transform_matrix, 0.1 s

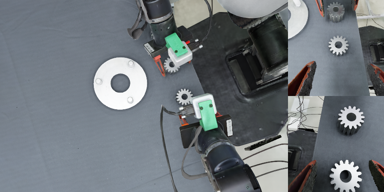R 141 -18 40, -6 65 -76, 100 9 0, 62. L 152 120 88, -8 -64 -77, -99 13 0, 61. Camera 294 153 823, -6 -16 -99, -93 38 0
right matrix: -0.068 0.996 -0.056 0.141 0.752 0.088 0.653 -0.018 0.655 0.002 -0.755 0.040; gripper: 0.062
left matrix: -0.099 -0.992 -0.082 0.152 -0.762 0.129 -0.635 0.120 0.640 -0.001 -0.768 0.088; gripper: 0.061

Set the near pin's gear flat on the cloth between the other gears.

right matrix: -0.055 0.997 -0.047 0.145 0.770 0.073 0.634 -0.028 0.636 -0.001 -0.772 0.050; gripper: 0.063
left matrix: -0.100 -0.992 -0.082 0.152 -0.761 0.129 -0.635 0.120 0.641 -0.001 -0.768 0.088; gripper: 0.062
